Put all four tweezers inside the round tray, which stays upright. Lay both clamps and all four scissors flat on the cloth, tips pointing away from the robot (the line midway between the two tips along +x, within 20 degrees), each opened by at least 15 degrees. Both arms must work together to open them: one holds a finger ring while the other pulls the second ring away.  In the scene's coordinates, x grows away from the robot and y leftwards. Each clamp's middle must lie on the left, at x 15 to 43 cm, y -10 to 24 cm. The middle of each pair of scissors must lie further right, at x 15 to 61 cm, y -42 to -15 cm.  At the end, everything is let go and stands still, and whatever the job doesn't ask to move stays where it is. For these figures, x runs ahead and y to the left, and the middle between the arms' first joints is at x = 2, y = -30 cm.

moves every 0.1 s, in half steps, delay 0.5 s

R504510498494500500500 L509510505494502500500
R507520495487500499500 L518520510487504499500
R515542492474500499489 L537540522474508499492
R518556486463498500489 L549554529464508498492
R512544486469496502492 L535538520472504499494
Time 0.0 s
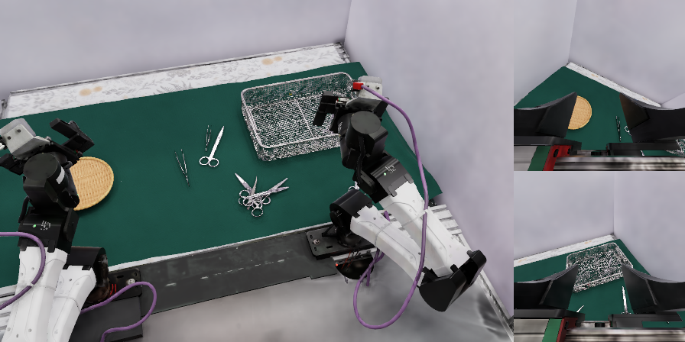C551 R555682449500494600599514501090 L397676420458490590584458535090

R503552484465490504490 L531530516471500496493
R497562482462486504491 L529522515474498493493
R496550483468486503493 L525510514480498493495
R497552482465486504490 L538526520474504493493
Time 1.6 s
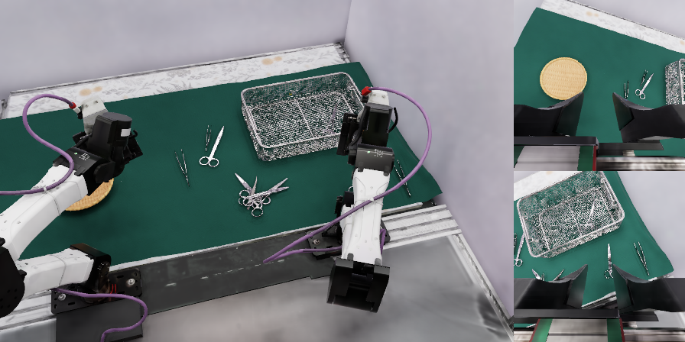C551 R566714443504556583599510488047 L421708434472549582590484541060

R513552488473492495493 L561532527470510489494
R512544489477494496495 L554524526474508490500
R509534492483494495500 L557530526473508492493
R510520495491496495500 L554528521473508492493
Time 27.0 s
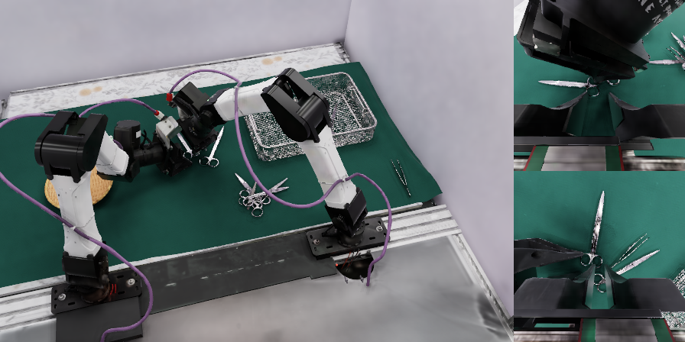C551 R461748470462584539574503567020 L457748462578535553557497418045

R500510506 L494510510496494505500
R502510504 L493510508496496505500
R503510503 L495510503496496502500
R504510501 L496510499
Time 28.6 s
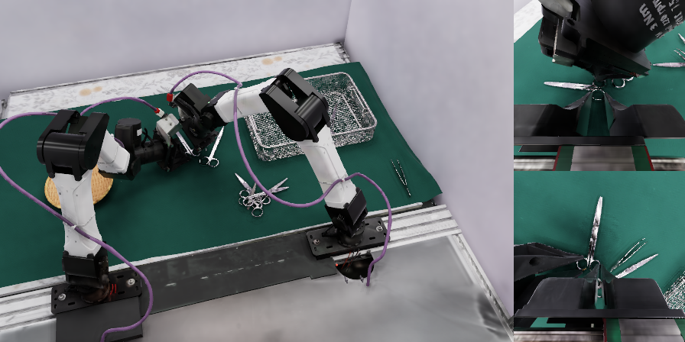C551 R461749472461582541574502567004 L456748465576535555559498419028

R500502494 L498508493
R500502494 L498508493
R500502494 L498508493
L498508493
L498508493
L498508493
L498508493
L498508493
L498508493
L492508491497510500490
L488506489497518500490
L479504487496534502490
L474502485497544500490
L479504484497536500490
L482504484498536499490
L481504486500534500490
L478504486499536502490
L484504488500526500490
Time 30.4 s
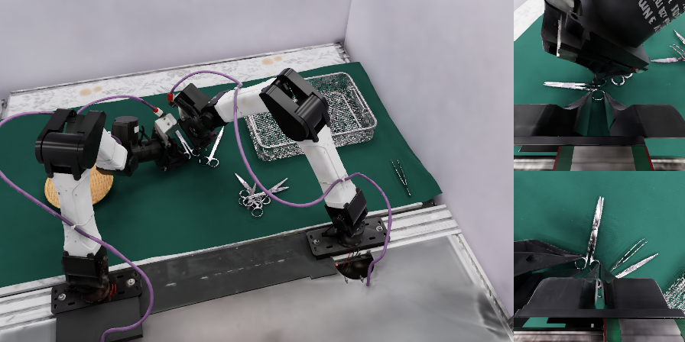C551 R461749472461582541575502566004 L455748464580535548552498414028

L484504488500526500490
L484504488500526500490
L484504488500524500490
L486504488500520500490
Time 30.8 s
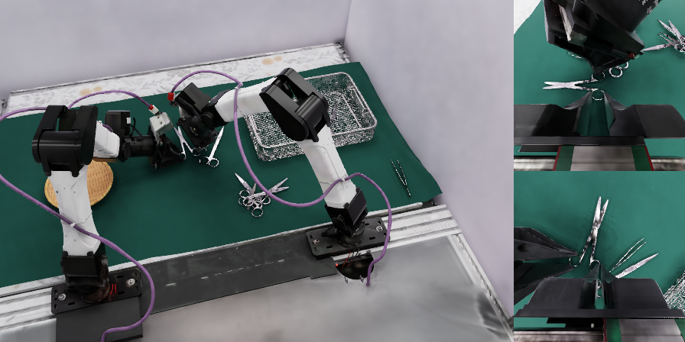C551 R461749472461582541575503566004 L452748464587535533536498407028

L488504489500516500490
L491504489500512500490
L494504492500506500490
R503502497500498497514 L495504490500504500516
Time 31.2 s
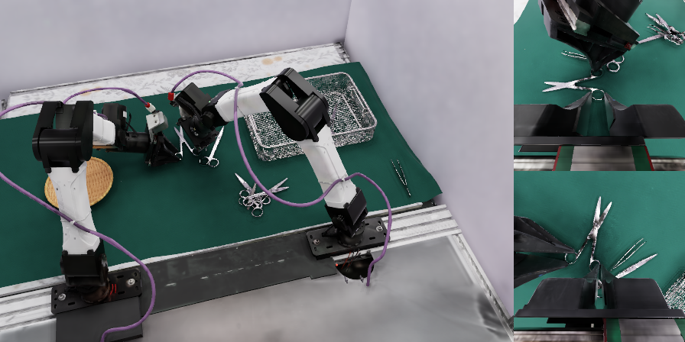C551 R461749472461582541575503566004 L450748464591535521524498403028

R503500497500498497510 L497502492500502500516
R503500497498498499509 L498502493500502500515
R507502504 L497502497
R507502504 L497502500
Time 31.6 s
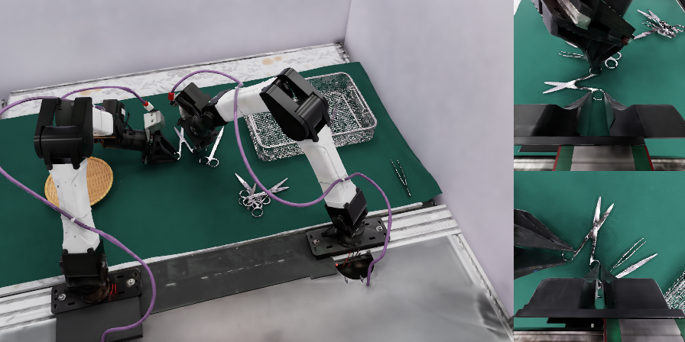C551 R461749472461582541575503566004 L448748464592535515517498401028

R507502504 L497502500
R507500504
R507502504
R507502504
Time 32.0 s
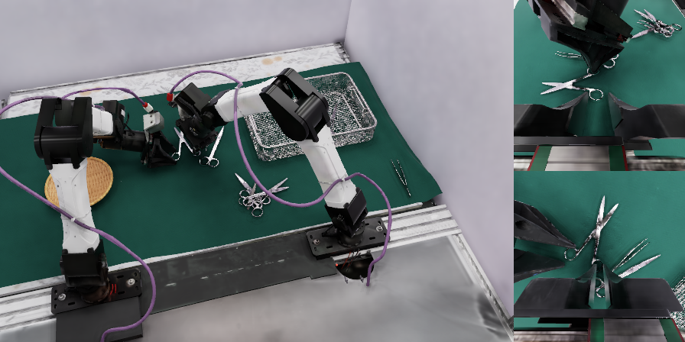C551 R460749471459583539574504568014 L448748463593535513515498401043

R507502504
R507502504
R507500504
R507502504
R507500504
R501480508506502502500
R494458513509502508500
R486430519512502513500
R477402523517502520500
R471378527520502526500
R483368520520510526500
R494360513520518526500
R499370510517534520500
R505392510514546515500
R515418508508556509500 L498482509507498501500
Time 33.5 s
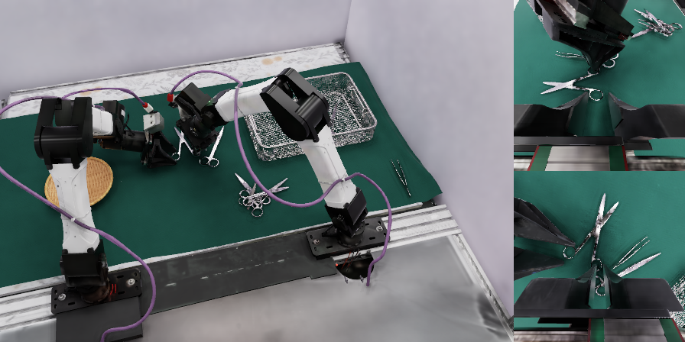C551 R462749470461584538574504568014 L448748463593535513515499401043

R520428507506562508500 L497462519516498503500
R520426510506564511500 L496436529526498504500
R519426512508562512500 L495408539536498502500
R511426518511552515500 L498396541540500500500
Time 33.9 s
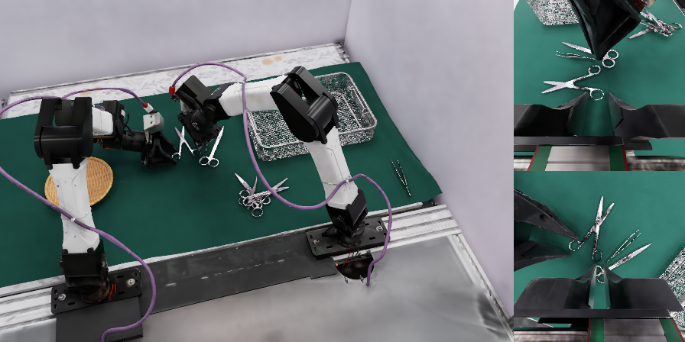C551 R464741468462584540577504564014 L448748463593535513515499401043

R514426515512554516500 L517388539535494499500
R516426512511558515500 L533388532530488502500
R520424507511562515505 L540402527525476508500
R522422506510564516505 L544414523521470513500
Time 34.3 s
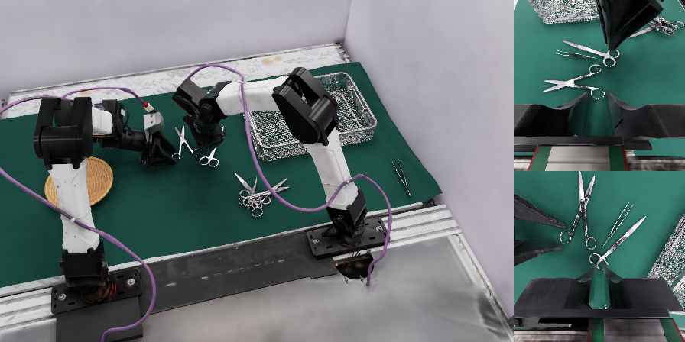C551 R470741463478589541589501545014 L447748463592538515516500401043

R526426504510564516505 L543424527515464516500
R527428503508566518500 L538430533512458516500
R529430504510566519500 L534432538510454516495
R530434505510566519500 L533434535510454516495
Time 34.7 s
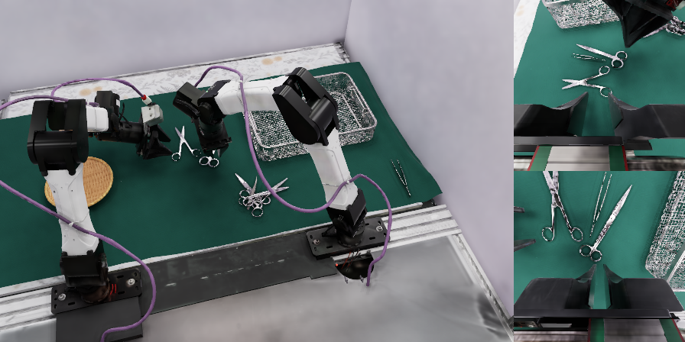C551 R477741459492592538597498525015 L446741467588542524522508403043

R531440501508564521500 L535432533507452514495
R537450498504566520500 L539430532505454512500
R542458492501566520500 L536424535504452511500
R540462490501566520500 L535416539503450508500
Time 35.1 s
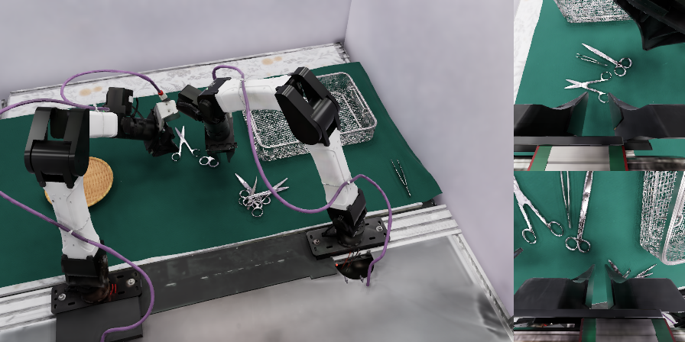C551 R484740453505595532600494500020 L450739467576554537537511408042

R539464486500564521500 L537412543503450505500
R536464486501564523500 L538418539499450504500
R536466486500564524505 L538432533493450502500
R535468488502564525505 L537446527489450501500
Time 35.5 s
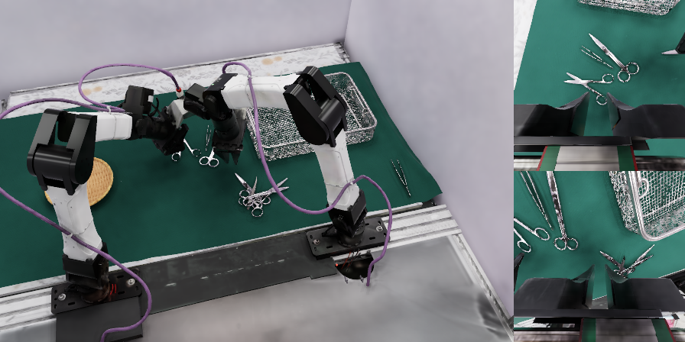C551 R490737449512596527596495474020 L453740467558567547554512417037

R533470487502562525505 L534458519486450498494
R533472487502562525500 L535460515483450495494
R532474485503562527500 L535458515485450492495
R532476485503562527500 L536458513485450490500
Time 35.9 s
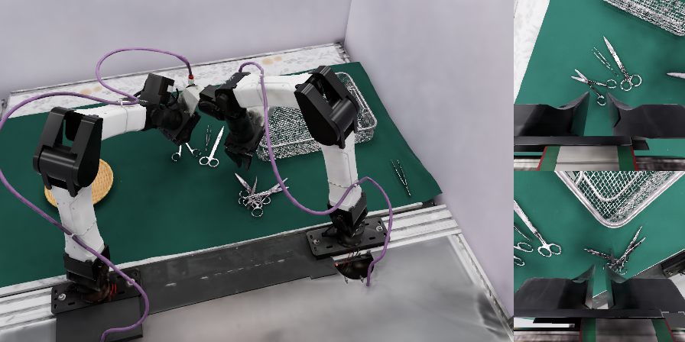C551 R499736443517597516586493449020 L456733471538573556571515431037

R532478485504562525500 L535460509484450488500
R529478488506560527500 L534464506483450485500
R520480496507552525500 L533466505485450484500
R511482502510544522500 L533468502483450483500
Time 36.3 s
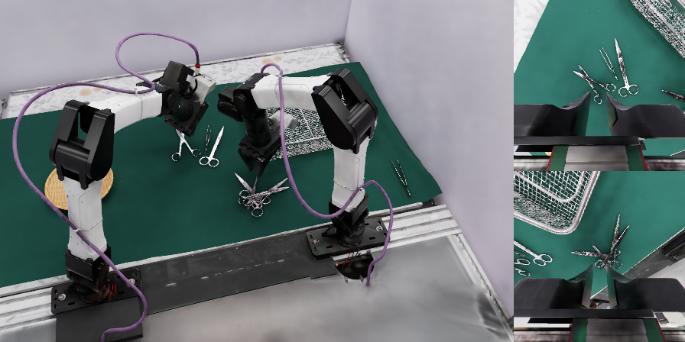C551 R507735437515599505569493428025 L458732474520581555585513449032

R499484513513532519500 L540476503486456482500
R495486517512524516500 L547480504489464482500
R490486523515518513500 L547484501495474485500
R489486528515514513500 L544484499499484486500
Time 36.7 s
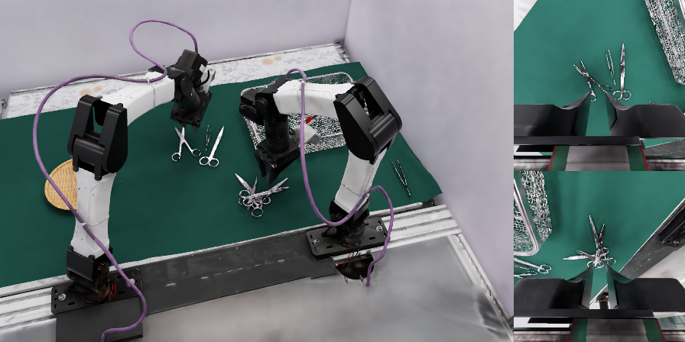C551 R514735431509600497549493413025 L460731476507587549595509471031

R486484528516510512500 L541482502506492487500
R486486528516510512500 L539480507509498487500
R488486529518508510500 L539482513512500486500
R488486529518508510500 L539488513512502486500
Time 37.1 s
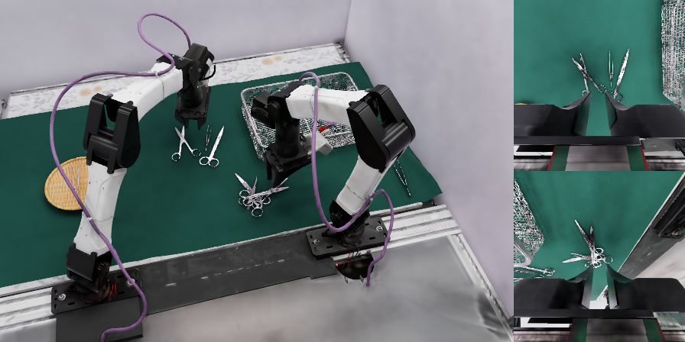C551 R517735428505600494537493408025 L461732477499592540600505491031

R490486526516508509500 L539492513512502486500
R496492520512506505500 L538490515513502488500
R499498513507502501500 L539482516513502488500
R502504507 L541476517515504486500
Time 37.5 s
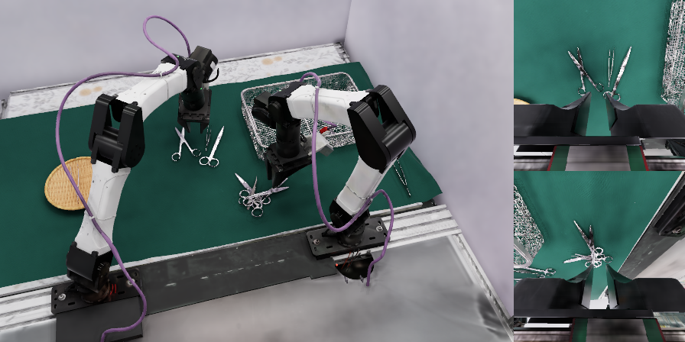C551 R517735428504600494536493407025 L462734475497593536600504497031

R505504504 L541474517515504486500
R504502501 L539474519515504486500
L538474517513504488500
L535474515511504488500
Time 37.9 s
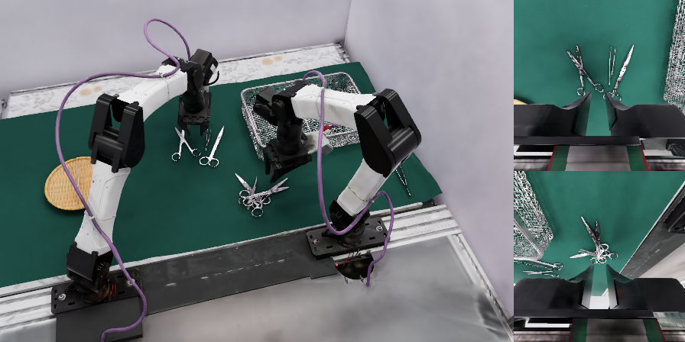C551 R515732430499600500533500405025 L462737475497593535600504498031

L528476511509502489500
L516478509508500491500
L508480509507500492500
L503480505504500495500
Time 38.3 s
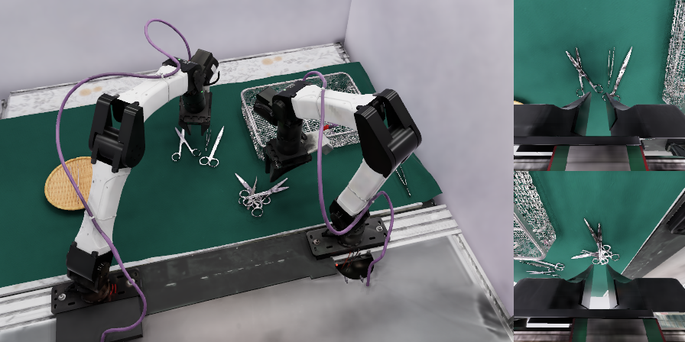C551 R515733431499600501532502405025 L463737475497593537600504498031

L499482502
L497482500
L497484500
L497484500
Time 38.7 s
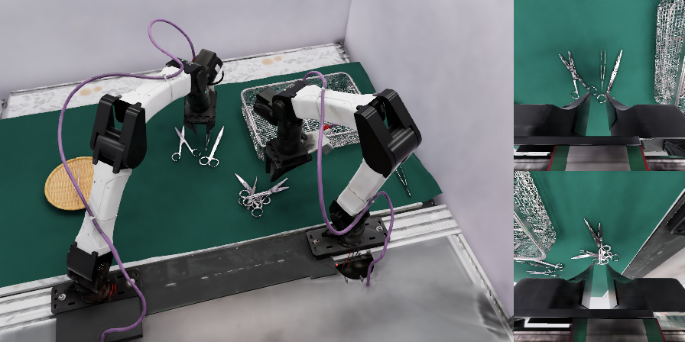C551 R516733431500600502532502405025 L467736476501592540600501497031

L497490500
L497496500
hold
hold
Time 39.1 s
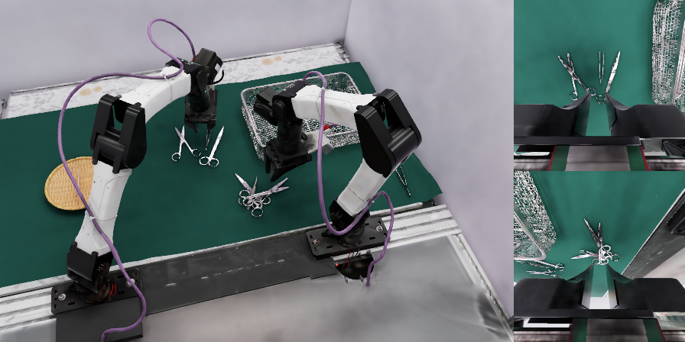C551 R516733431500600502532502405025 L467736477502591541600499497031

L498504496
L500506497
L498506499
L498504499
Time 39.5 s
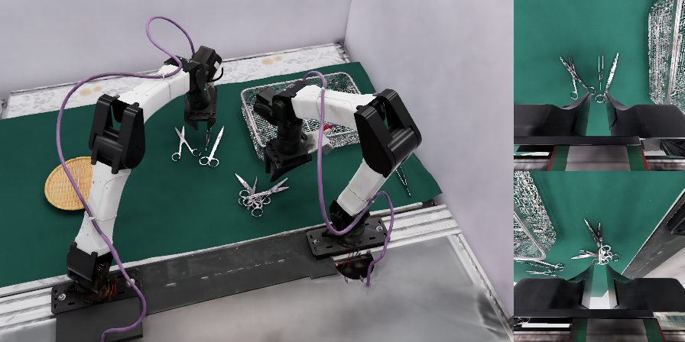C551 R516733431500600502532502405025 L468734477503591542600499497031

L500504500
L500504500
R489514498499496502500 L503520505500500500495
R478528494499492502500 L505536510500500500495
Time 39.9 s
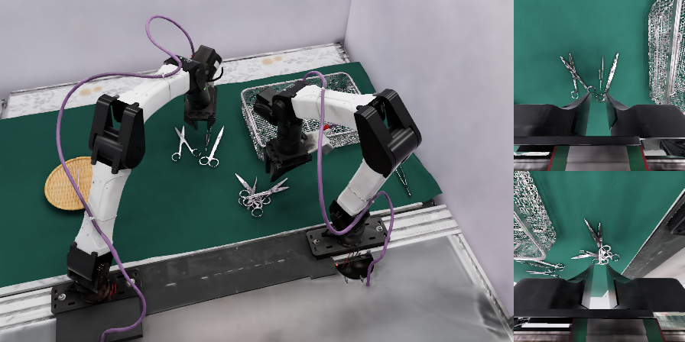C551 R516733431500600502532502405025 L468733477502591541600499497031

R471548491498490499490 L510558516
R471560488499488502490 L511576521
R475562489499490502492 L510592519
R483544495 L505592510495502503500
R484534500 L503590503493502505500
R487528499 L500580500495502503500
R491530495 L500574503
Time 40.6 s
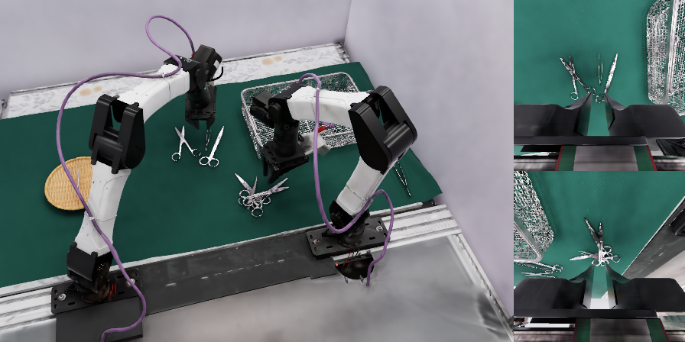C551 R514736431501600500536500407020 L468733478503590543600498497027

R495528493 L499574502
R495522493 L498574499495500503500
R495514493 L498572496493500505500
R497510492 L497570495493500505500
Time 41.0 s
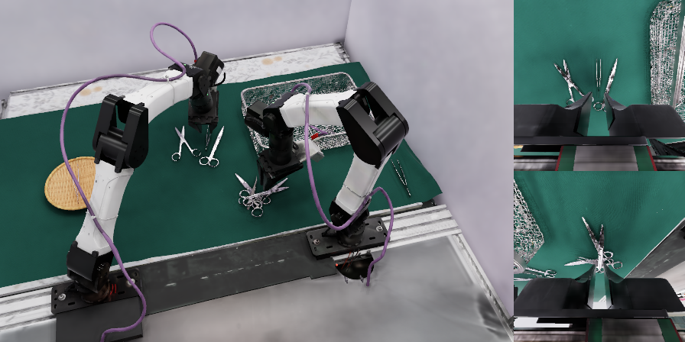C551 R512743430501600500538500408016 L469740480503590543600498497027

R499510492 L497568495493500505500
R499510492 L495568493493502505500
R501510490 L497564492493502505500
R499508492 L497560492493502505500
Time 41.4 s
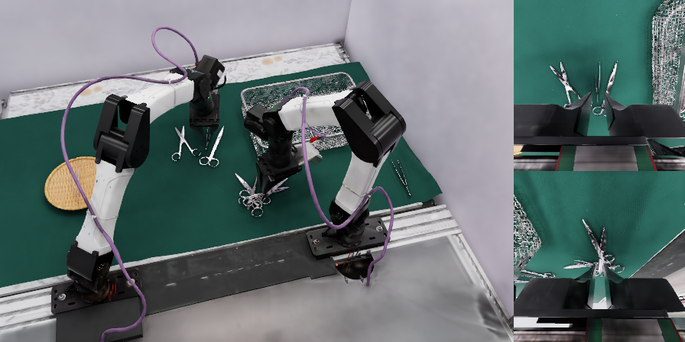C551 R511745430500600501539501408016 L470743481504590544600497497027

R500504494 L497556492493500505500
L494554492493500505500
L494554492492500503500
L494550492493500505500
